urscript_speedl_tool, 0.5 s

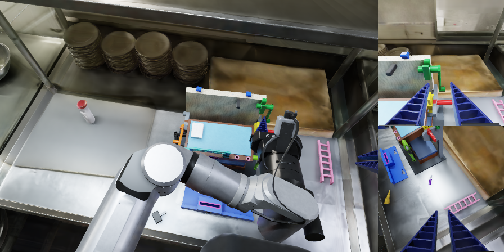R 448 635 272, -50 79 36, 58 0 81, 20. L 226 605 377, 13 23 96, 99 0 -13, 39. Camera 851, 0 86 51, 100 0 0

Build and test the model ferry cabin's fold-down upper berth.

speedl(in_tool([0.000, 0.000, 0.000, 0.00, 0.00, 0.00]), a=5) # right
rq_move(204) # right
speedl(in_tool([-0.001, -0.001, 0.000, 0.00, 0.00, 0.00]), a=5) # left
rq_move(156) # left
